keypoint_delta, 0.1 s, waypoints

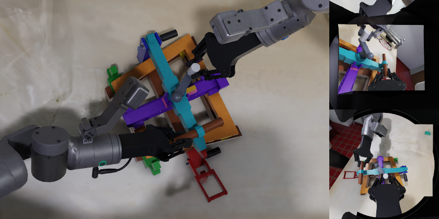R 183 671 246, -64 72 -27, -40 -1 91, 18. L 173 717 118, 95 25 17, 30 -68 -67, 17. Camera 848, 18 96 23, 98 -18 0

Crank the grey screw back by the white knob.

R498501500494500514504500491 L501499499496509507503492491
